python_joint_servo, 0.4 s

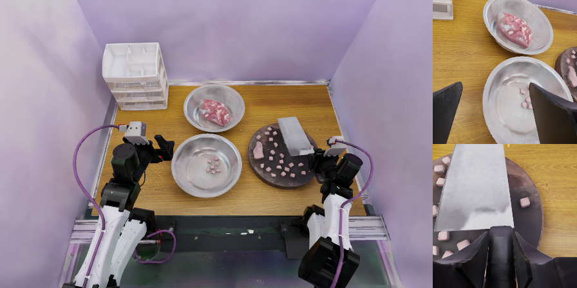R joints -29 39 15 -1 -31 -11, 258 -350 115, 92 8 -38, 7 -100 -6, 30. L joints -11 30 36 -19 4 -17, 250 236 248, 94 -25 -25, -17 -94 30, 86. Camera -169 45 965, 50 -1 -87, -1 -100 0
right.servo_j([-0.506, 0.685, 0.254, -0.024, -0.542, -0.184])
right.gripper.move(0.030)
left.servo_j([-0.192, 0.527, 0.624, -0.339, 0.074, -0.298])
left.gripper.move(0.086)

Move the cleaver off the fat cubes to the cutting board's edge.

right.servo_j([-0.510, 0.685, 0.257, 0.064, -0.537, -0.189])
right.gripper.move(0.000)
